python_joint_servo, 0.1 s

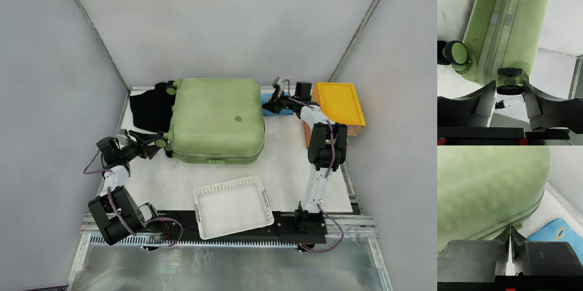R joints -3 121 90 -6 -59 -31, 523 -182 139, 43 86 -30, 89 -46 -4, 0. L joints 30 69 31 6 63 -65, 302 284 185, 78 -59 -23, 24 -7 97, 55. Camera -161 2 956, 49 3 -87, 1 -100 -3
right.servo_j([-0.044, 2.117, 1.576, -0.106, -1.034, -0.541])
right.gripper.move(0.000)
left.servo_j([0.521, 1.206, 0.542, 0.103, 1.101, -1.140])
left.gripper.move(0.055)

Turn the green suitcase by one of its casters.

right.servo_j([0.029, 2.276, 1.855, -0.265, -1.193, -0.573])
left.servo_j([0.467, 1.082, 0.483, -0.079, 1.276, -0.956])
left.gripper.move(0.014)
